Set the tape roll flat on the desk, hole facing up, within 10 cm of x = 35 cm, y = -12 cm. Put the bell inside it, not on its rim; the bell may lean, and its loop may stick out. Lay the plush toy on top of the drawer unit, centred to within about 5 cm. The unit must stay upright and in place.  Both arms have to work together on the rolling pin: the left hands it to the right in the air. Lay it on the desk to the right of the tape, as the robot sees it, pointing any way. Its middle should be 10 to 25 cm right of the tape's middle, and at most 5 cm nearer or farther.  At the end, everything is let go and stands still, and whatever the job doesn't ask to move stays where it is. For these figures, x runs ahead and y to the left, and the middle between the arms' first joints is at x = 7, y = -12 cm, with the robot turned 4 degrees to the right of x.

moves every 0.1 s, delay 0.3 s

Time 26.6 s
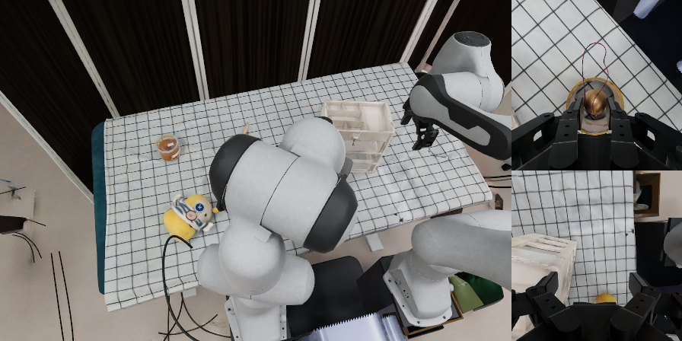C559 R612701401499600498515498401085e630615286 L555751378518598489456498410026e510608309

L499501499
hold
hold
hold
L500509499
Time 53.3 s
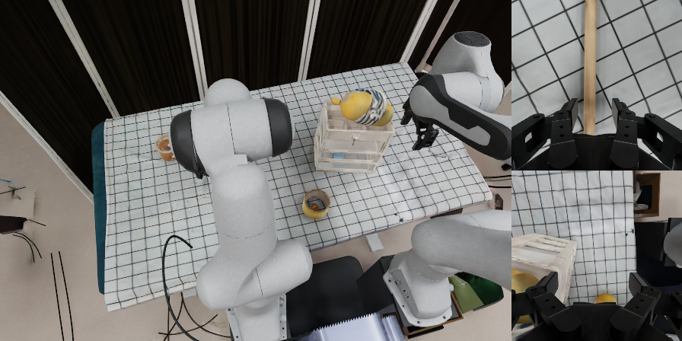C559 R612701401499600498515498401085e630615286 L484768425505598517598499480040e490621344

L493503498
L493501498
L493500498
L493500498
L494500497
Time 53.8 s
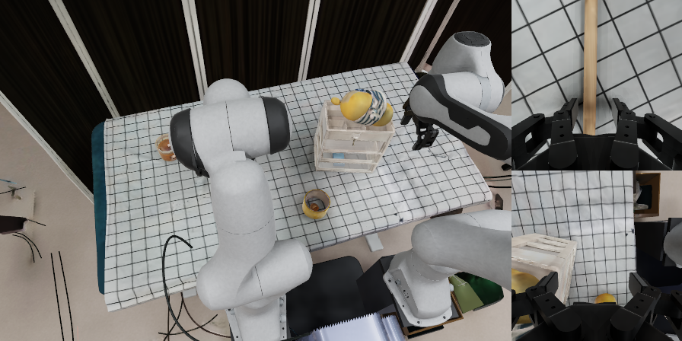C559 R612701401499600498515498401085e630615286 L484771425505598517598499480040e490622346

L496500497
L499500498
L501500498
L501500498
L501500498
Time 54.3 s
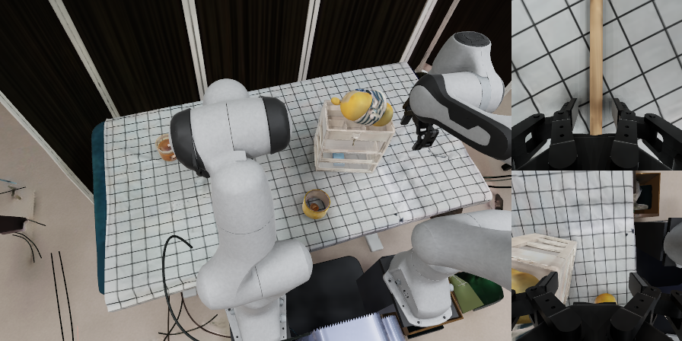C559 R612701401499600498515498401085e630615286 L482771425504598517598500479040e490622346

L500500497
L500500497
L500500498
hold
hold
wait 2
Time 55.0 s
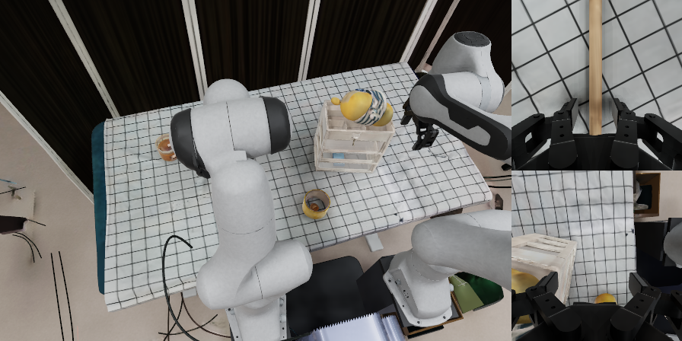C559 R612701401499600498515498401085e630615286 L482771425503598517598500479040e490622346

L501499499500500500460
L501499499500500500460
L501499499500500500462
L501499500500500500478
L501499500500500500486
